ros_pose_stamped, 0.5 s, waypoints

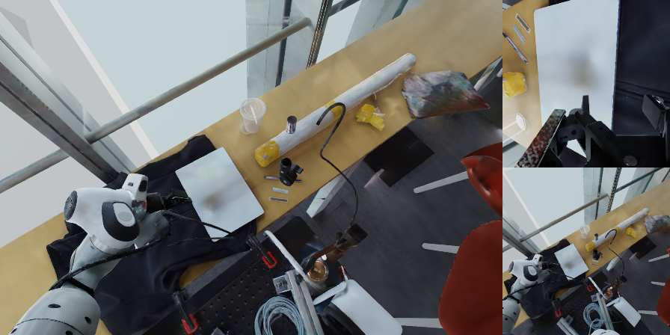R 578 9 76, -12 -57 -81, 4 81 -58, 65. Camera 231 -21 967, 34 -24 -91, -57 -82 0
pose: {position: {x: 0.5776, y: 0.0089, z: 0.0761}, orientation: {x: -0.035, y: -0.951, z: 0.304, w: 0.052}}
gripper: {position: 0.0652}

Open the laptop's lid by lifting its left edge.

pose: {position: {x: 0.5916, y: -0.0320, z: 0.0597}, orientation: {x: -0.020, y: -0.925, z: 0.380, w: 0.011}}
gripper: {position: 0.0646}
